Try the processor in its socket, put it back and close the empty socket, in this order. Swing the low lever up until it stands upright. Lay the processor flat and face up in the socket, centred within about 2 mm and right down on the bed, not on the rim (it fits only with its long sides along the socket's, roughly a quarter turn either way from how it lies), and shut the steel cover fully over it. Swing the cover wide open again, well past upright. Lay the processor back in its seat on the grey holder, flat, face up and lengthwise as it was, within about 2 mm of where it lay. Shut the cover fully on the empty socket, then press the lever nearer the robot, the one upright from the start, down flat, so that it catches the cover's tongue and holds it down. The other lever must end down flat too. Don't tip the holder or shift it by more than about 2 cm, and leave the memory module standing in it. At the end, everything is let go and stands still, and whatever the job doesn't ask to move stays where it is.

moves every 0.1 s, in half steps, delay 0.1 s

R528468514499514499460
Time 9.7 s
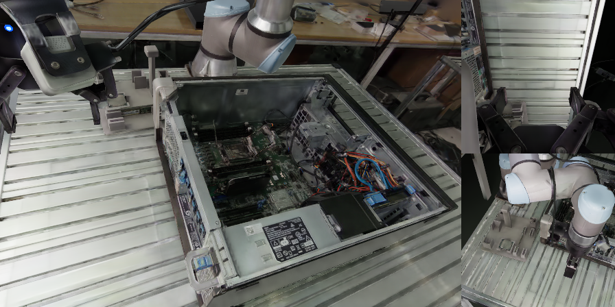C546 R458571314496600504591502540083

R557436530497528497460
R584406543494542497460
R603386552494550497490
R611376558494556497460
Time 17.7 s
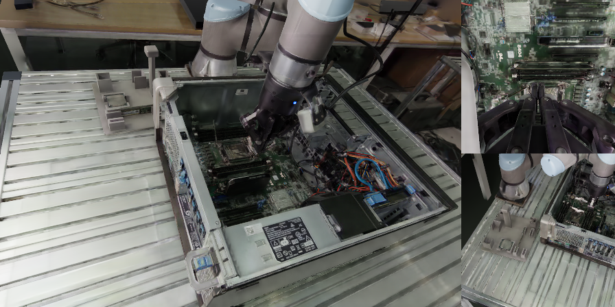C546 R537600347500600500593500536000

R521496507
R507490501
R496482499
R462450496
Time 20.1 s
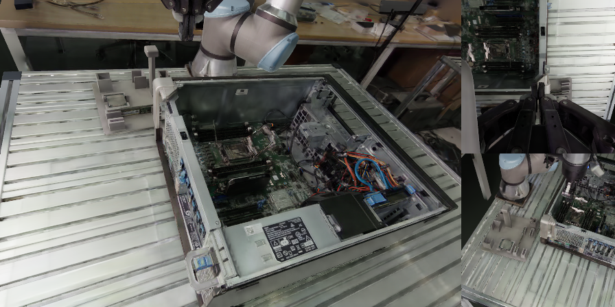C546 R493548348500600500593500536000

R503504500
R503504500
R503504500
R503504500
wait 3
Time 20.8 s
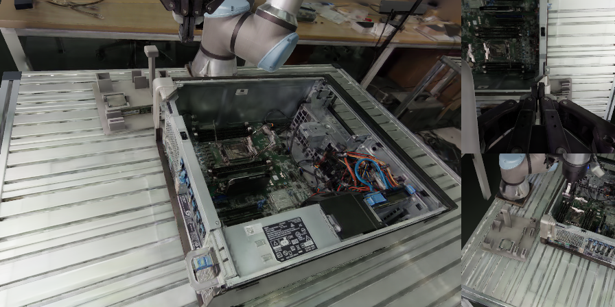C546 R493548348500600500593500536000

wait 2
R490508502
R460534503500498500500
R420574511500496500500
R373620524500494500500
R335664549500492500500
R361638546500492500500
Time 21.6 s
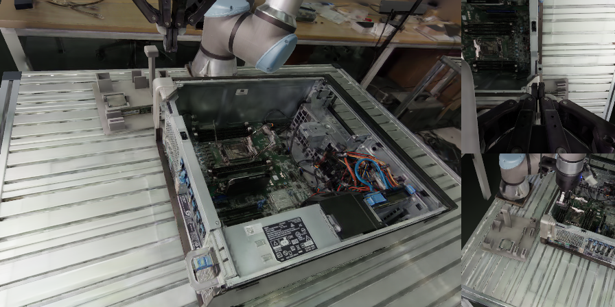C546 R485556349500600500593500537000

R348660573500492500500
R346678601500490500500
R378646588500492500500
R380662615500490500500
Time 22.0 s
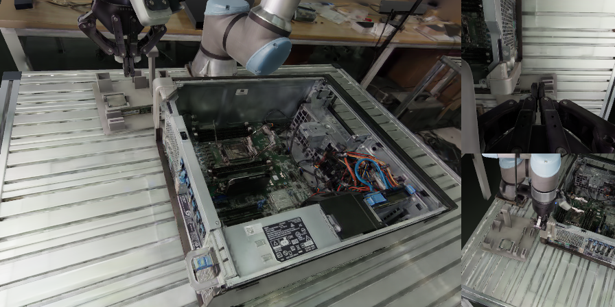C546 R464578358500600500591500541000

R393668636500490500500
R406674654500490500500
R424666658500490500500
R448642645500492500500
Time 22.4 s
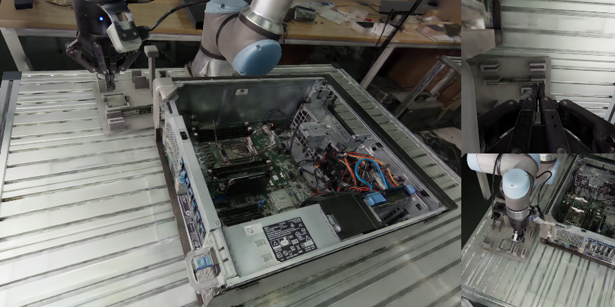C546 R451598374500600500589500545000

R469606612500494500500
R484568574
R493540544
R497520523
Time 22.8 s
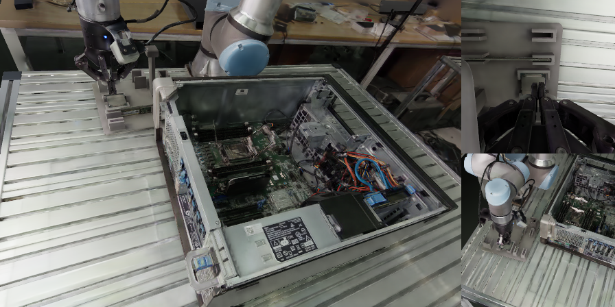C546 R447609386499600500588501547000

R497510511
R499506504
R500502503
R499502501
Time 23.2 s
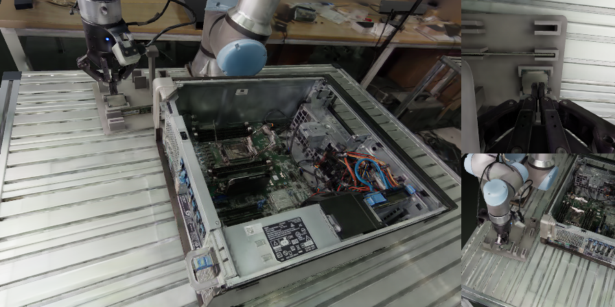C546 R447611388499600500588501547000

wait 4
R501508501
R501524504
R504534507500502500500
R504530507
R503522506
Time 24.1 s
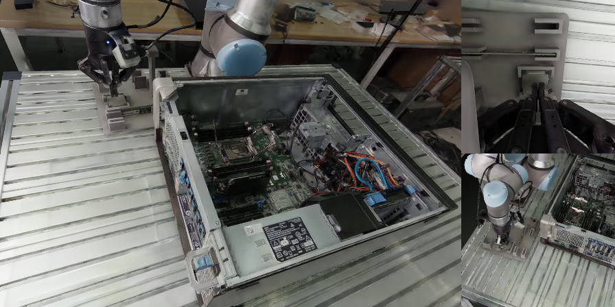C546 R447613389500600500588501547000

R503512503
R501506501
hold
hold
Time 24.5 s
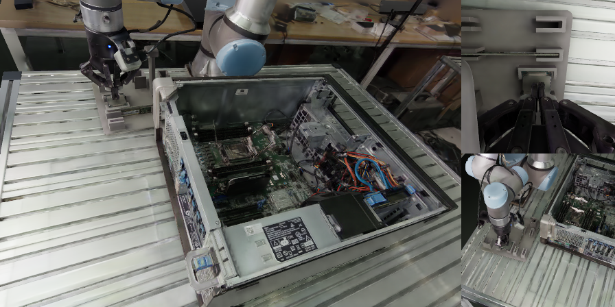C546 R447615389500600500589500546000

hold
hold
R500500500500500500520
R500502500500500500520
R500502500500500500520
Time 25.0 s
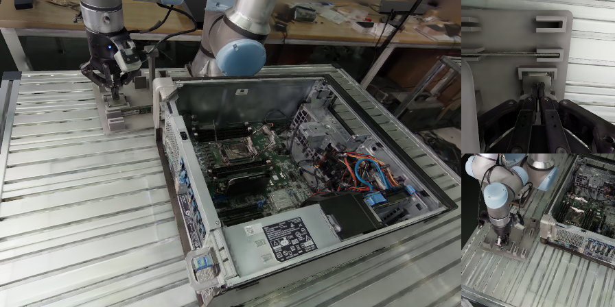C546 R447616389500600500589500546000

R500504500500500500520
R500504500500500500510
R500504500
hold
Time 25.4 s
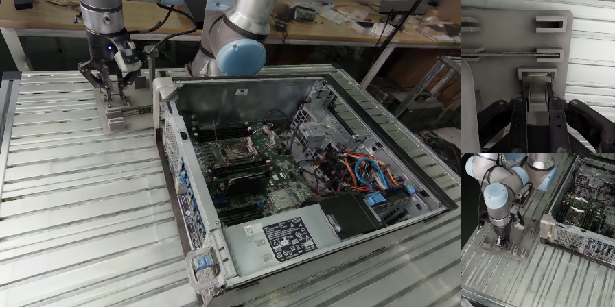C546 R447616389500600500589500546021

R500504500
hold
R500504500
R500504500
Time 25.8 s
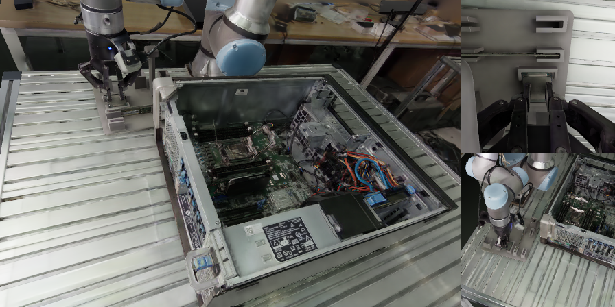C546 R447616389500600500589500546020

R500504500
R500504500
R500504500
hold
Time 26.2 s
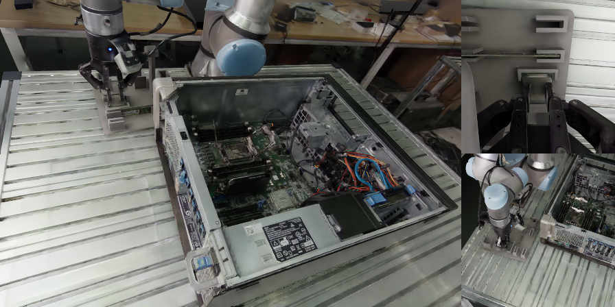C546 R447617389500600500589500546020

R500504500
hold
R500504500
hold
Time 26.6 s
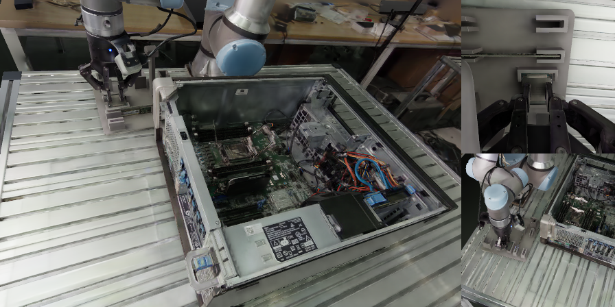C546 R447618389500600500589500546020

R500504500
hold
R500504500
R500504500
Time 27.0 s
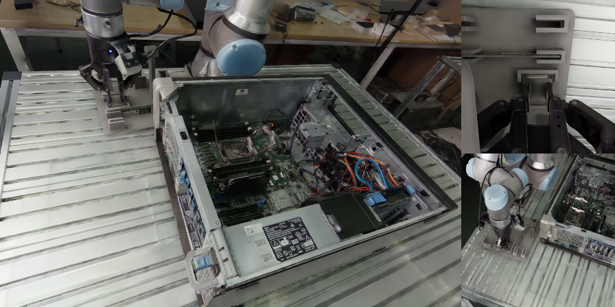C546 R447618389500600500589500546020

R500504500
R500500500
hold
R500498500
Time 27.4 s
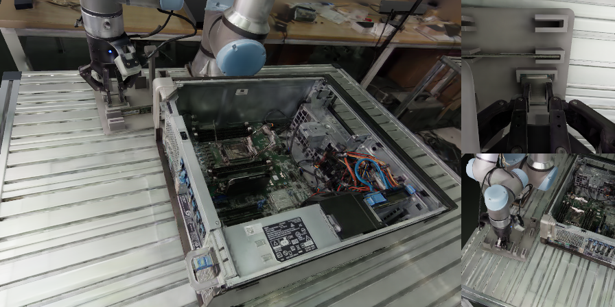C546 R447618389499600500589501546020

R501496501
R501494501
R501492501
R500492500
R499494499
R499494499
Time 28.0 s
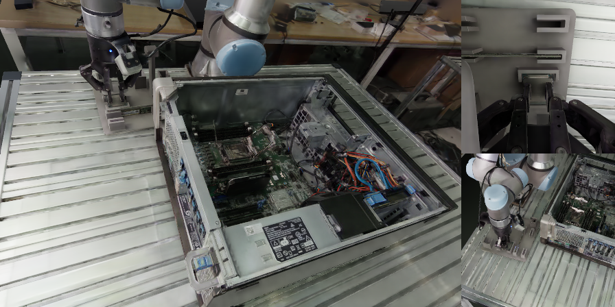C546 R448618390500600500589500546020

R499496499
hold
hold
hold
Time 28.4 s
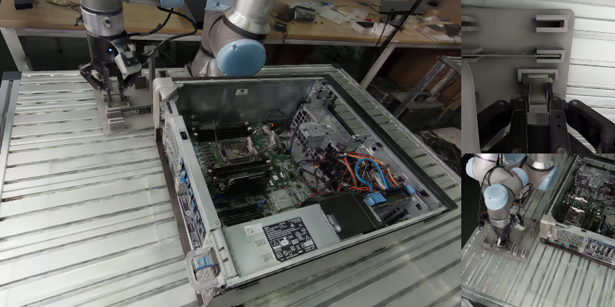C546 R447617390500600500589500546020

hold
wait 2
R500500500500500500532
R500500500500500500532
R500500500500500500532
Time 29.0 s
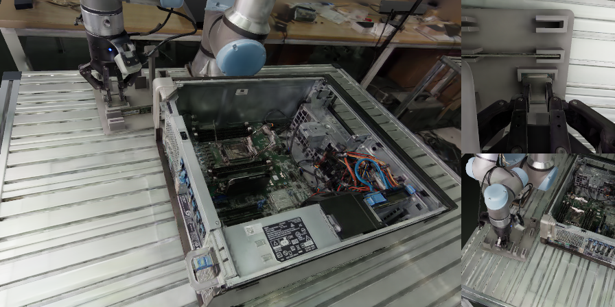C546 R447617389500600500589500546020

R500500500500500500532
R500500500500500500523
R500500500500500500509
hold
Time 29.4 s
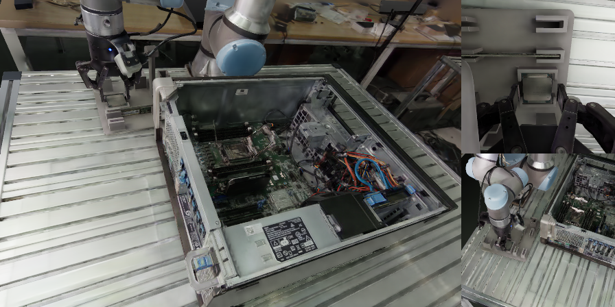C546 R447617389500600500589500546052

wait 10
R501504501
R503512503
R503516503
R504516504
R503512503
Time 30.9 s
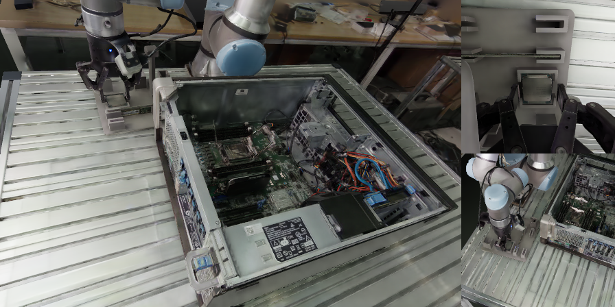C546 R447618389499600500589501546052

R503508503
R501506501
R501504501
hold
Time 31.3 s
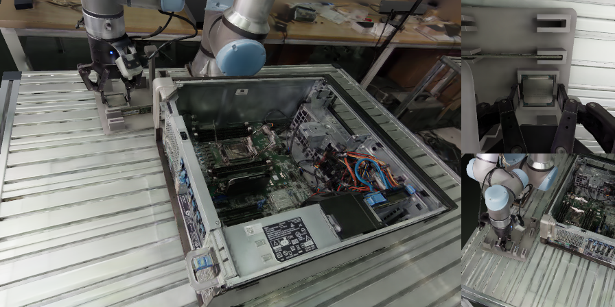C546 R448619390499600500589501546052

hold
hold
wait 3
R500500500500500500484
R500500500500500500484
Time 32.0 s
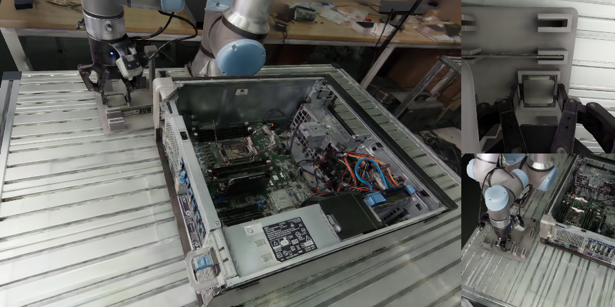C546 R448619390500600500589500546052

R500500500500500500484
hold
R500500500500500500493
R500500500500500500494
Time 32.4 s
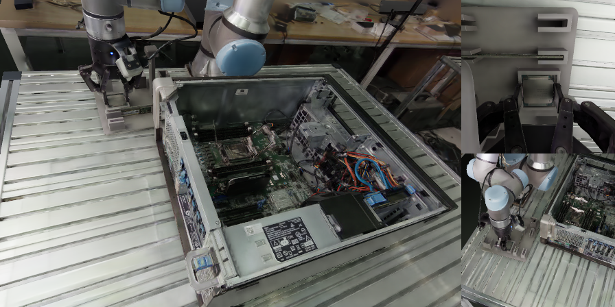C546 R448619390500600500589500546043

R500500500500500500494
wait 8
R500452500
R500406500
R499370499500510500490
R496352499500520500490
R501352496500538500490
